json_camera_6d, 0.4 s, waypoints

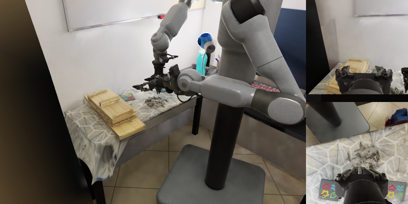R 32 -56 1329, -1 86 50, -88 23 -41, 12. L -65 -92 1081, -76 -5 65, 60 -43 67, 89. Camera 682, 0 -86 -51
{"right": {"position": [0.032, -0.056, 1.329], "rotation": [0.470, 0.449, -0.760, -0.882, 0.231, -0.410], "gripper": 0.012}, "left": {"position": [-0.065, -0.092, 1.081], "rotation": [-0.246, -0.901, -0.358, 0.599, -0.432, 0.675], "gripper": 0.089}}

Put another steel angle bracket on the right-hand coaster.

{"right": {"position": [0.036, -0.021, 1.338], "rotation": [0.455, 0.452, -0.767, -0.890, 0.223, -0.397], "gripper": 0.012}, "left": {"position": [-0.065, -0.092, 1.081], "rotation": [-0.246, -0.901, -0.358, 0.599, -0.432, 0.675], "gripper": 0.089}}
